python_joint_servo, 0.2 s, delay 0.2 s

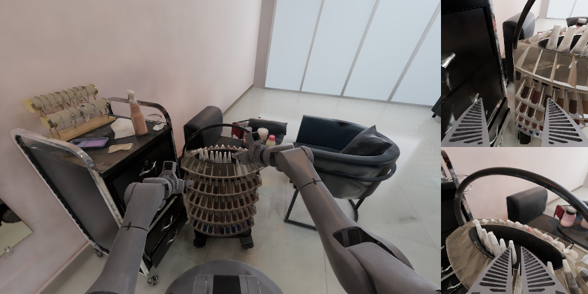R joints -47 -7 -14 -88 4 -49 19, 606 -45 794, 75 41 -52, 47 -88 -3, 16. L joints 67 0 0 -103 1 55 1, 516 231 690, 77 2 -64, 1 -100 -1, 119. Base. Camera -115 23 1314, 83 1 -55, 1 -100 1
right.servo_j([-0.821, -0.118, -0.243, -1.530, 0.062, -0.856, 0.331])
right.gripper.move(0.016)
left.servo_j([1.169, -0.008, 0.005, -1.798, 0.012, 0.968, 0.015])
left.gripper.move(0.119)
base.move(0.000, 0.000, 0.000)

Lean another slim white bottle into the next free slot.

right.servo_j([-0.923, -0.147, -0.228, -1.367, 0.080, -0.359, 0.390])
right.gripper.move(0.017)
